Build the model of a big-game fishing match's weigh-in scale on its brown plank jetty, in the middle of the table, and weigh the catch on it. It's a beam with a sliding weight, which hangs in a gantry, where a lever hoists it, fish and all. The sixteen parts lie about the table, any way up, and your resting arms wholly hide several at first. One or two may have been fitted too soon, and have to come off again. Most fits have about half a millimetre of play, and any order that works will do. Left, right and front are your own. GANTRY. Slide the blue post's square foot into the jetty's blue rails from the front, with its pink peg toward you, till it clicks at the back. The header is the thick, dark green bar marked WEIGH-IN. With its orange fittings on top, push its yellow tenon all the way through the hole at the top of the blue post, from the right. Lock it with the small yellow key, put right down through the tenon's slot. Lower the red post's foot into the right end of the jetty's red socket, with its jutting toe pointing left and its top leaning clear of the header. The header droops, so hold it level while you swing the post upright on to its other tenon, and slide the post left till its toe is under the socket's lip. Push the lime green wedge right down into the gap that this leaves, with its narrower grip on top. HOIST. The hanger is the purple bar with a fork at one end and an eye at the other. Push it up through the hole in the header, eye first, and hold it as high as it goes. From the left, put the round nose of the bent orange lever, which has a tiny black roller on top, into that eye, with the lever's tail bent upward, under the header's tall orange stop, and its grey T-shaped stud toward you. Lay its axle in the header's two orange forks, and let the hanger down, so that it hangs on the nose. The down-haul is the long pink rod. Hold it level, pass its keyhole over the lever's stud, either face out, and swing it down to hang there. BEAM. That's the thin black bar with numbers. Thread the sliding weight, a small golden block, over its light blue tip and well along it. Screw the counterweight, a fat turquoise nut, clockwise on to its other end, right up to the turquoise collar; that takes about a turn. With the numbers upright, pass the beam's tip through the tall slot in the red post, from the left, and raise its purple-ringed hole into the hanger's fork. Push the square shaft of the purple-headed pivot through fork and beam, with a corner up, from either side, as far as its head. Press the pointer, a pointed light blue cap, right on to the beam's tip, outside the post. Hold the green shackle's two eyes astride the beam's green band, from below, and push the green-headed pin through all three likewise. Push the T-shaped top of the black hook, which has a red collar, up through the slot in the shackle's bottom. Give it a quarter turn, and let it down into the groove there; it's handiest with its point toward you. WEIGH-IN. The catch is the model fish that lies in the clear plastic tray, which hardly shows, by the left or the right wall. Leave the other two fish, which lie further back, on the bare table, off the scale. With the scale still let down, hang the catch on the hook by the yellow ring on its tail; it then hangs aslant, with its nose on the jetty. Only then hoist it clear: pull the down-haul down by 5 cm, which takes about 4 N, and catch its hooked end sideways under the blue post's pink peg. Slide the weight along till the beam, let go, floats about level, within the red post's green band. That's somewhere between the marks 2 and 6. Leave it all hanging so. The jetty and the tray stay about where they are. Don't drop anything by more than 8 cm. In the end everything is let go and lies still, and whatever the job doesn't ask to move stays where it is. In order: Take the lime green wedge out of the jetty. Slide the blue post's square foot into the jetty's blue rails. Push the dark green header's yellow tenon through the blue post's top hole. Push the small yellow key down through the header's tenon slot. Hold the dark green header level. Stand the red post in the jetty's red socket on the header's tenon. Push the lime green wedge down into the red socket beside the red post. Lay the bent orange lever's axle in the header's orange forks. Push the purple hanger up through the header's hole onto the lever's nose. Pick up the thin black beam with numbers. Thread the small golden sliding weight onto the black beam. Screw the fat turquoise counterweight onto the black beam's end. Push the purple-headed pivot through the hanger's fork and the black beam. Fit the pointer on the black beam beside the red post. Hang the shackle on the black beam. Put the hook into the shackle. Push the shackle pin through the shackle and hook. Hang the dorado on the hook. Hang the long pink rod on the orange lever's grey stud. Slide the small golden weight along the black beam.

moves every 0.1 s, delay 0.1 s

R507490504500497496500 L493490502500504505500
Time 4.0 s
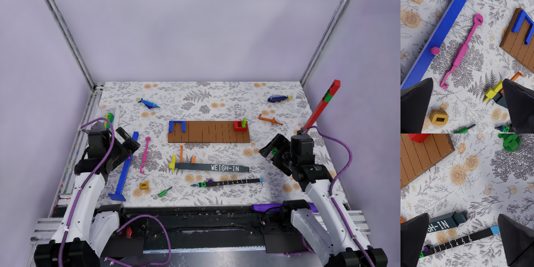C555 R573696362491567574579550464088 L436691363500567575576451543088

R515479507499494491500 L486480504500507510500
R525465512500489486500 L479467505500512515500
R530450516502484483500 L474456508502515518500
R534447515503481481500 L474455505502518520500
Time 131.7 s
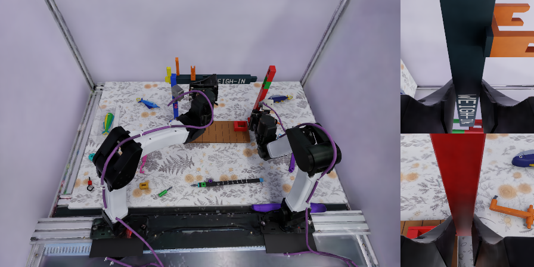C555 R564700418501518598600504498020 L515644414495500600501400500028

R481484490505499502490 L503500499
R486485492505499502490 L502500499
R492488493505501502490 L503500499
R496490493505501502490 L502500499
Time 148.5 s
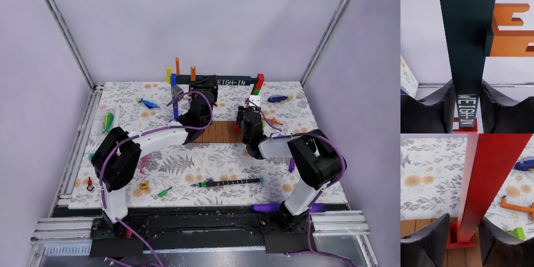C555 R554691414509519598600497492037 L515645413497500600502400501028

L499495497500504496490
L499495498500503496490
L499495498500503496490
L499495498500503496490
L499495498500503496490
L499495498500503496490
L499495498500503496490
L499495498500503496490
L499495498500503496490
L499494498500503495490
L499494499500502495490
L499494499500502495490
L499494499500502495490
L499494499500502495490
L499494499500502495490
L499494499500502495490
L499494499500502495490
L499494499500502495490
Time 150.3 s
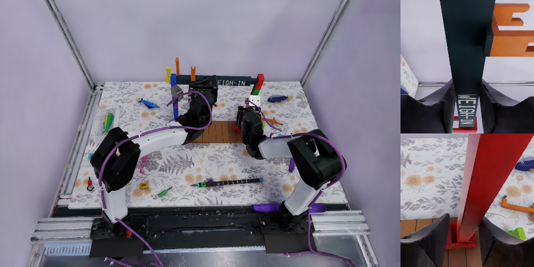C555 R554691414508519598600497492037 L515645413498501600502400501028

L499494499500502495490
L499494499500502495490
L499494499500502495490
L499494499500502495490
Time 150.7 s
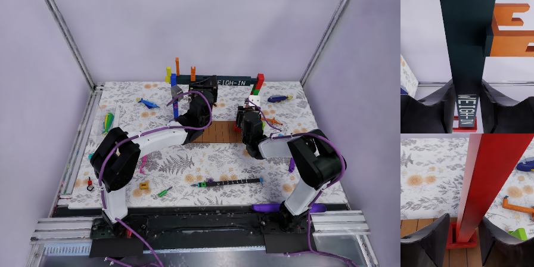C555 R553691414507519598600497493037 L515645413498501600502400501028

L499494499500502495490
L499493499500502495490
L499493500500501494490
L499493500500501494490
L499493500500501494490
L499493500500501494490
L499493500500501494490
L499492500500501494490
L499493500500501494490
L499493500500501494490
L499493500500501494490
L499493500500501494490
L499493500500501494490
L499493500500501494490
R502492500500498501500 L499493500500501494490
R503484499500495502500 L499493500500501494490
R506474499500493503500 L499493500500501494490
R508465498500491503500 L499493500500501494490
R507472498500494502500 L499493500500501494490
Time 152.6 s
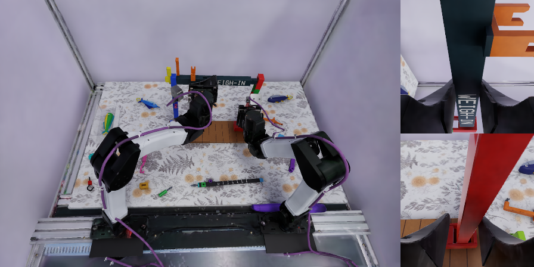C555 R554686414501518598600500499037 L515645413498500600502400501028

R505487499498496500500 L499493500500501494490
R501499500497498499500 L499493500500501494490
R501502501496499499500 L499493500500501494490
R502499502 L499493500500501494490
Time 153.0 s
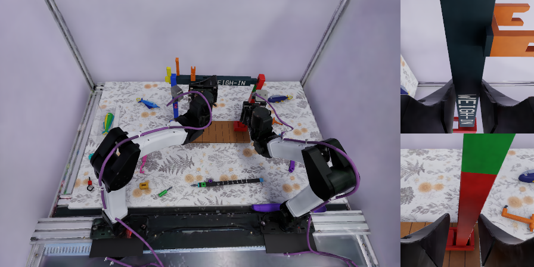C555 R554683413498518598600502502037 L515645413498500600501400501028

R504498502 L499493500500501494490
R503497502 L499493500500501494490
R503497501 L499493500500501494490
R503497501 L499493500500501494490
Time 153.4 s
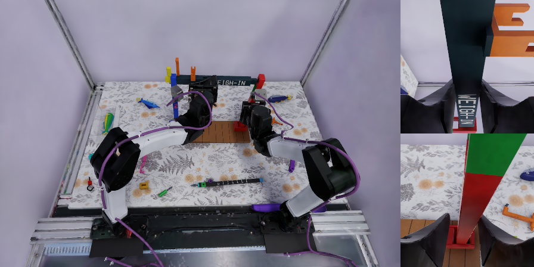C555 R554683414497521598600501502037 L515645413498500600501400501028

R502496500 L499493500500501494490
R501495501 L499493500500501494490
R500495500 L499493500500501494490
R500496500 L499493500500501494490
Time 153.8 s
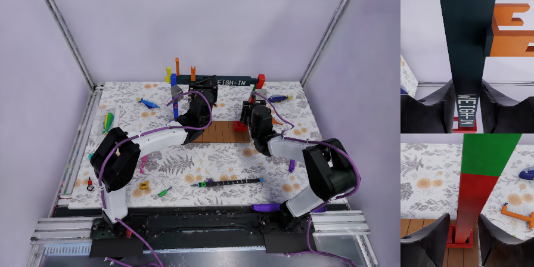C555 R555683414498521598600501502037 L515645413498500600501400501028

R500497500 L499493500500501494490
L499493500500501494490
L499493500500501494490
L499493500500501494490
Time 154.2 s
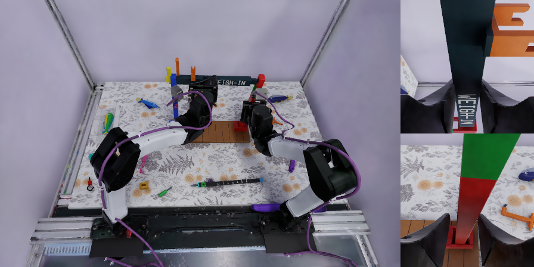C555 R555682414498520598600501502037 L515645413498500600501400501028

R497500500 L499493500500501494490
R495500500 L499493500500501494490
R493500501 L499493500500501494490
R493500501 L499493500500501494490
R491501501 L499493500500501494490
R490503500 L499493500500501494490
R491505500 L499493500500501494490
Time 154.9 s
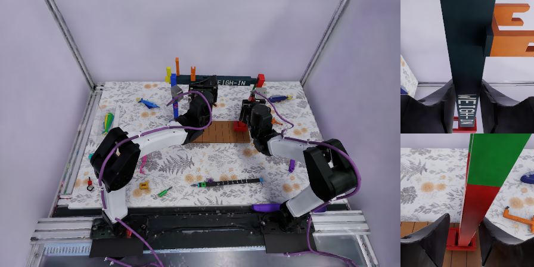C555 R553681414497519598600502503037 L515644413498500600501400500028

R490506500 L499493500500501495490
R488506500 L499493500500501495490
R486507500 L499493500500501495490
R484507501 L499493500500501495490
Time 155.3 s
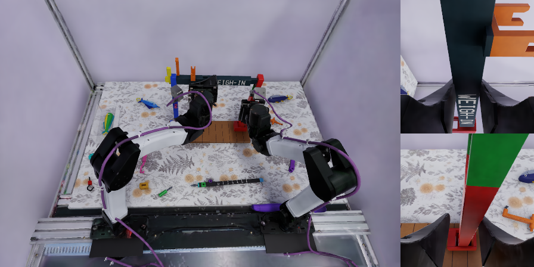C555 R553680414500519598600501500037 L515644413498500600501400500028

R484507501 L499494500500501495490
R485508501 L499494500499501496490
R486509501 L499494500500501495490
R484509501 L499494500500501495490
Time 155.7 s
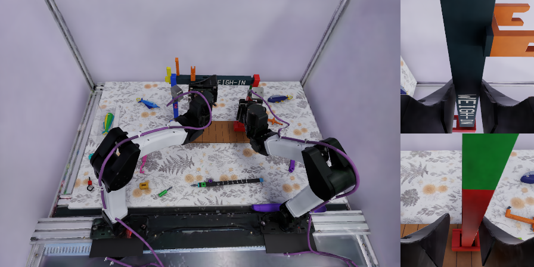C555 R551680414501518598600501499037 L515644413498500600500400500028

R482509500499497500500 L499494500500501495490
R483509500499497500500 L499494500500501496490
R487510500 L499494500500501495490
R487510500499497500500 L499494500500501495490
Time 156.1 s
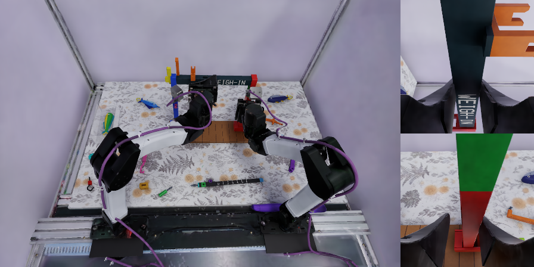C555 R550680414501518598600501499037 L515644413498500600500400500028

R487510500499497500500 L499494500500501496490
R487510500498497500500 L499494500500501496490
R487510500498497500500 L499494500500501495490
R488509499498496500500 L499494500500501495490
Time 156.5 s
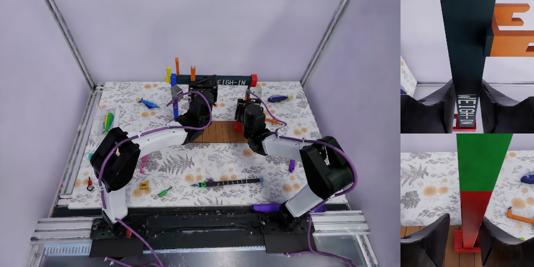C555 R550680414503517598600501497037 L515644413498500600500400500028

R488509498498495500500 L499494500500501495490
R500500500500500500500 L499494500500501496490
L499494500500501495490
L499494500500501495490
L499494500500501495490
R502499494 L499497500500501498490
R505498488 L500500500500500500490
R504498482
R504497478
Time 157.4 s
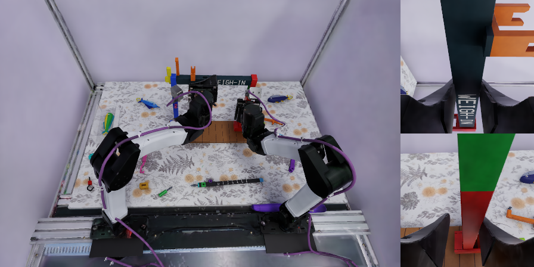C555 R550680414503517599600501497037 L515644413498500600500400500028

R504497477
R504499479
R504501481
R504503482
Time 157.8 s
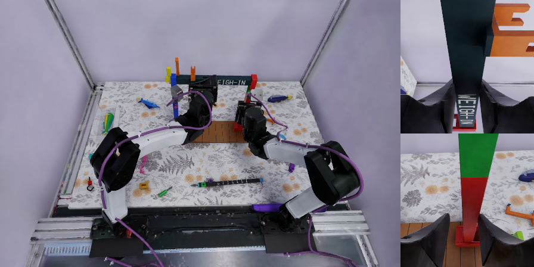C555 R550678409503516599600502497037 L515644413498500600500400500028

R504503482
R509505483498502499500
R514507486497504498500
R515509489497504498500
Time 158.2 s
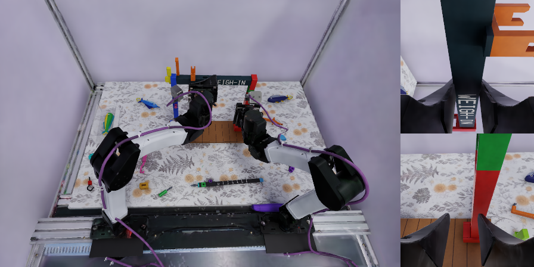C555 R546676406498514599600504501037 L515644413498500600500400500028

R516510491497505497500
R516511492497505497500
R516510492497505497500
R516509493497505497500
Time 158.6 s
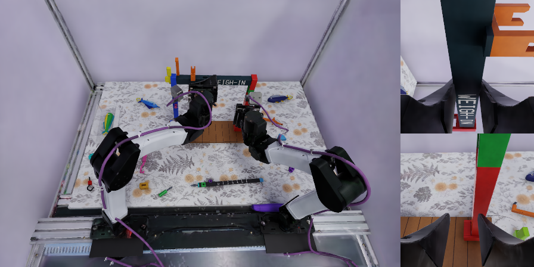C555 R546677405498515599600503502037 L515644413498500600500400500028

R515507494498505498500
R512503497499504498500
R509502499499503499500
R505501500
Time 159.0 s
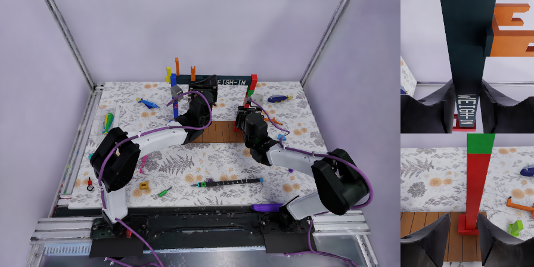C555 R549678404501517599600502499037 L515644413498500600500400500028

R503501501
R502500501
hold
hold
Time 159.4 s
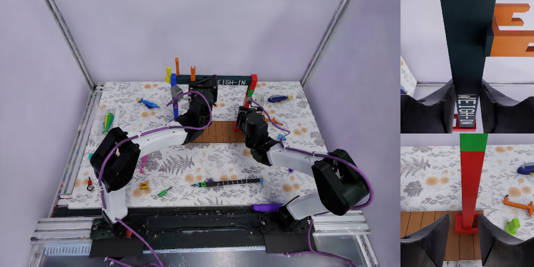C555 R550679404502518598600501497037 L515644413498500600500400500028

hold
R498499500
R498499500
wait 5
L500500500500500500514
L500500500500500500514
L500500500500500500513
